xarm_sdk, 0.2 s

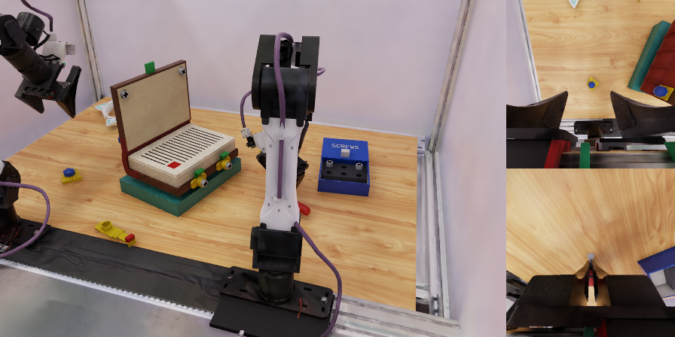R 279 -250 31, 10 25 -96, 88 -48 -3, 5. L 257 327 186, 58 -1 -82, -1 -100 0, 89. Camera -556 -440 623, 81 26 -52, 30 -95 0
right.set_servo_cartesian([279.4, -249.8, 31.2, -178.1, -15.6, 60.9])
right.set_gripper_position(51)
left.set_servo_cartesian([257.2, 327.1, 185.6, 179.7, -35.2, -0.2])
left.set_gripper_position(843)

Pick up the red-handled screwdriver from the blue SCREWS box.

right.set_servo_cartesian([284.5, -253.0, 31.4, -180.2, -14.9, 60.4])
right.set_gripper_position(0)
left.set_servo_cartesian([257.3, 326.8, 185.6, 179.7, -35.2, -0.2])
left.set_gripper_position(849)
